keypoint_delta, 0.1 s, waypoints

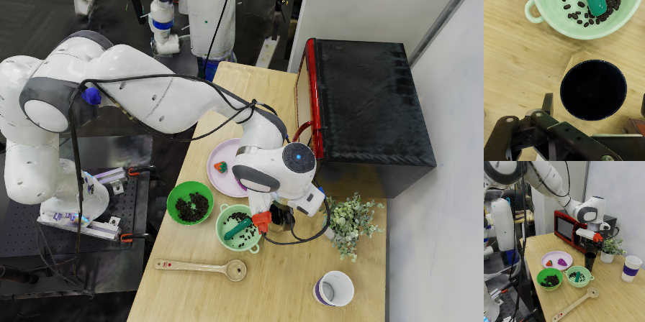R 120 896 296, 0 100 0, -15 0 99, 88. Camera 1056, 0 89 46, 100 -1 0

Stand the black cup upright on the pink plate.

R500530500498499504500500495
